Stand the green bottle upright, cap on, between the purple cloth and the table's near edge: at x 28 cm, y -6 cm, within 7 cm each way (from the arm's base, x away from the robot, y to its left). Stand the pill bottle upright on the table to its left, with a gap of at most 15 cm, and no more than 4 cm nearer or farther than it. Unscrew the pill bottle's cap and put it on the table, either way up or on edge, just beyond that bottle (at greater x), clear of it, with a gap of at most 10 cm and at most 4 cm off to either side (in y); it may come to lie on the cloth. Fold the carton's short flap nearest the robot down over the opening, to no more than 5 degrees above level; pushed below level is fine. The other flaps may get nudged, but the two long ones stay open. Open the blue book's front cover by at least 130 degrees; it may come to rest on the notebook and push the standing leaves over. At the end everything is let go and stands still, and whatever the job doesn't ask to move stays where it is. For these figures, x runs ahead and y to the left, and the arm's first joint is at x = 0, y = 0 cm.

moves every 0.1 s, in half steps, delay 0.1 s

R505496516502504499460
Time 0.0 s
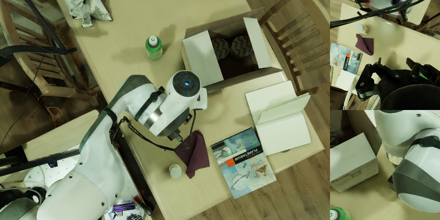C587 R507762262491599486428503570088e440653187

R509494533503510498460
R514490557503516498460
R516488565502518496460
R514486559502516496460
R517486554502516496460
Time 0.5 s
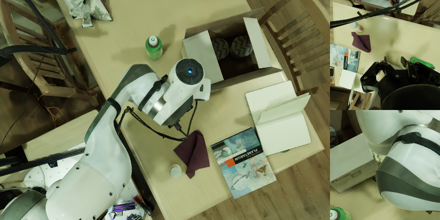C587 R510759275492599490438503579045e446654192

R524486559504518495460
R529488566504518495465
R535492561504518495475
R543492555504518495485
R545492554504516495495
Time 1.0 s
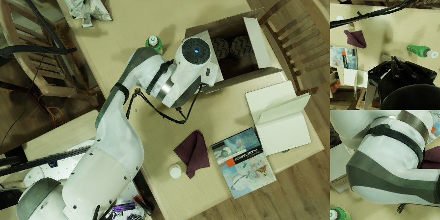C587 R518756290495600495453502588000e454658199

R548494549502516496500
R556494543502516496500
R560496538502514496500
R534498522500508497500
R525498517499506498500
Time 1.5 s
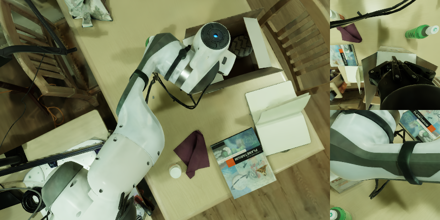C587 R531756301498600498465501594000e464663206

R529494516502508499500
R539498519502506499500
R531502515500506500500
R521498512
R515496507500502497500
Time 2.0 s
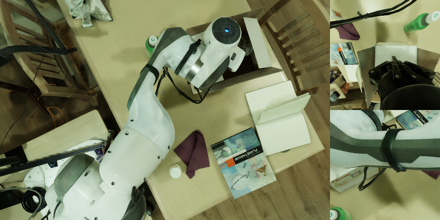C587 R538756304498600499470500595000e468666209

R514498505500502497500
R512498506
R514498509500504500500
R516500508
R515498507500502500500
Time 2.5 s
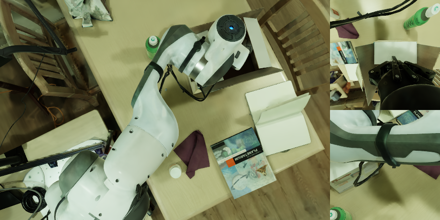C587 R541756306499600500472500596000e470668211

R510498503
R503498500
hold
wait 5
R501514504
R500528507
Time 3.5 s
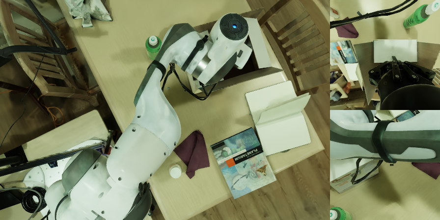C587 R542756306499600500472500596000e471670212

R502548513
R502552513
R502536509
R500526507
R499522506
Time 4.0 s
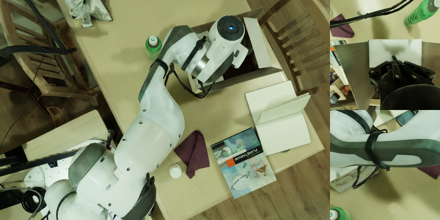C587 R542766309499600500472500596000e473672215

R500530507500498497500
R502526506
R501514504
R500510503
R501514504
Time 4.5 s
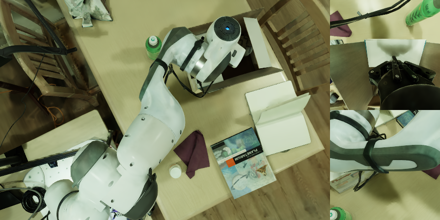C587 R542772310500600499471501596000e474674216

R501518504
R502516503
R501510502
R501504502
hold
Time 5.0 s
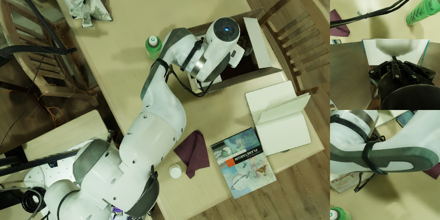C587 R542775311500600500471500596000e474674216

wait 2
R494484499500504500500
R489468498500510500500
R472438489501518502500
R457424482501526502500
R444448471500526500540
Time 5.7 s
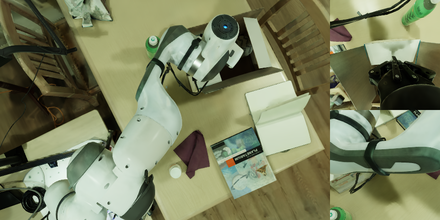C587 R538763309500600500485500599000e470670214

R435484469498522501540
R439506468500520500540
R447506465502520499540
R444506457502520499540
R442514458501520502539
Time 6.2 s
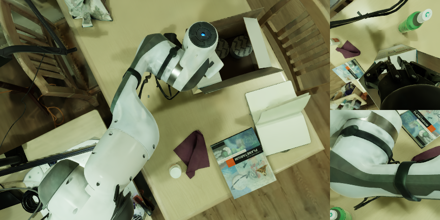C587 R521762299500600499507501600045e458660204

R452518451501520502530
R461516444500520500520
R467516438502520499511
R472516439502520499500
R480518435502518499500
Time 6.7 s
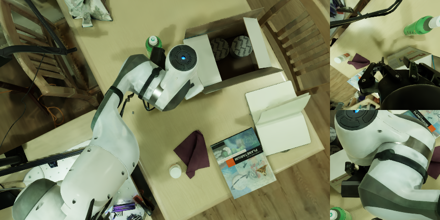C587 R512767284500600499526501597070e448655194

R486518433502518499500
R485518432503518500500
R485518432500518500500
R487518432500518500500
R491518434500518500500
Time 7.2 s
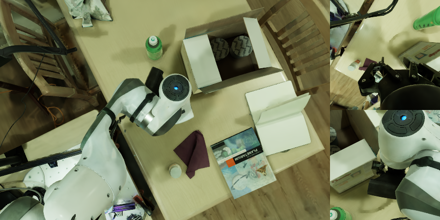C587 R509771268500600499540501591070e440653186

R495516432502520499500
R495518432502520499500
R495518432502518499500
R499518431500518500500
R502516432500518500500
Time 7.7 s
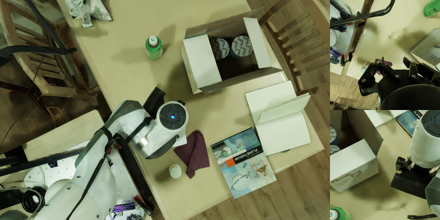C587 R508776248500600499558501581070e432652178

R503516433502518499500
R506516434502520499500
R506518434500518500500
R509516434500518500500
R509516431502518499500
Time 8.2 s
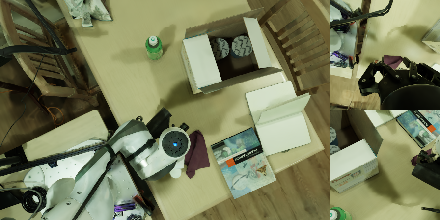C587 R510780233500600500571501571070e427652174

R508516430502518499500
R506518431500518500500
R509518431500518500500
R509516434499518498500
R505508459499510498500
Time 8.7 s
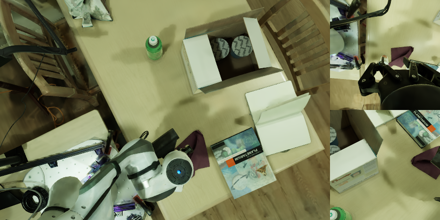C587 R512784214499600500582500557070e424653172

R504508468499508498500
R505508466500510500500
R505510456500510500500
R504508468500508500500
R502506476
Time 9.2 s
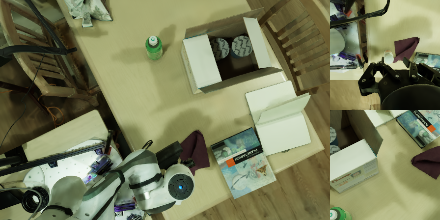C587 R514786206499600500587501550070e423653171

R501504482500504500500
R501504484
R502504486500504497500
R501504484500504497500
R501504484500504500500
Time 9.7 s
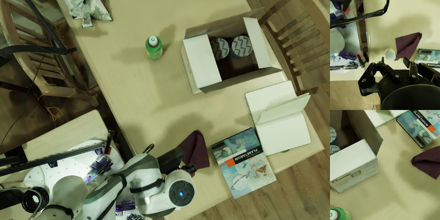C587 R514787202500600500588500547070e423653171

R501502484500504500500
R502502489
R498502494
hold
hold
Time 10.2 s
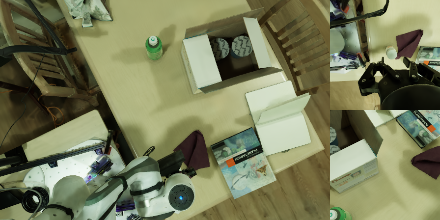C587 R514788200500600500589500545070e424653172

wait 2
R500512500
R500526500
R501536502
R502534503
R501526502
R500520503
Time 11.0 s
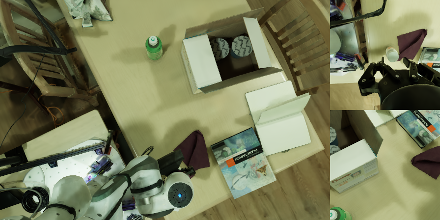C587 R514795200500600500589500546070e429652174

R500516503
R501514502
R501516502
R500516503
R500514503
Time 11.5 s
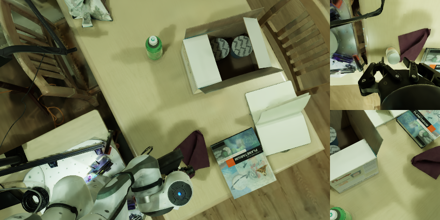C587 R514799200500600500589500546070e434652175

R500508503500500500460
R500504503500500500460
R501502502500502500460
R501502502500502500460
R501502502501500502460
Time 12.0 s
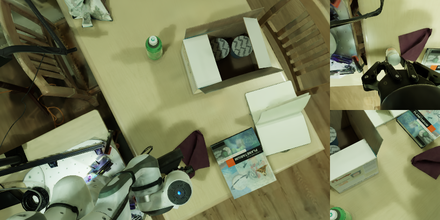C587 R514800200501600500589499545044e435652176

R498502501500500503460
R498502501498500501460
R498502501500500500460
R500488500500506500490
R499472498500512500490
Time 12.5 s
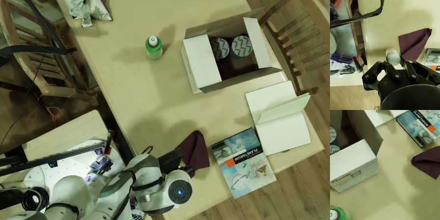C587 R514799201500600500590500544044e433652176

R493448508500520500490
R486436515500526500490
R470460537500528500490
R461486551500528500490
R466502548500520500490
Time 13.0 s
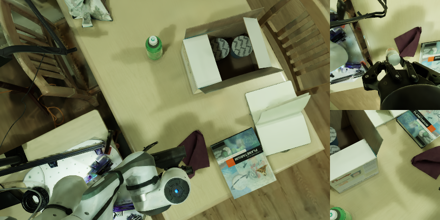C587 R508790208500600500598500520044e421653173

R470498544500520500490
R463498547501524502490
R459500552500522500490
R461500551500522500490
R461500551500524500490
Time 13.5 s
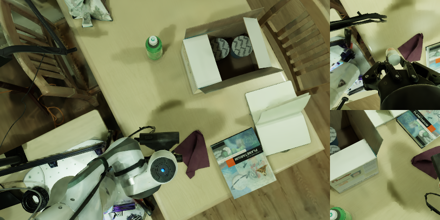C587 R500790219500600500600500501044e418654174

R461502551500520500490
R466504548500520500490
R471504541502520499490
R476506538500514500490
R488516521500508500490
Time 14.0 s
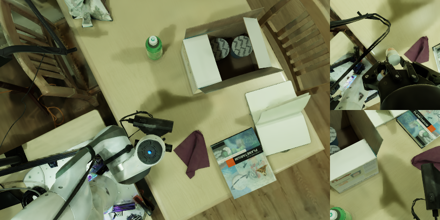C587 R490792232500600499599500483044e418654176

R499524508
R502526503
R500518503
R501512502
R502512499
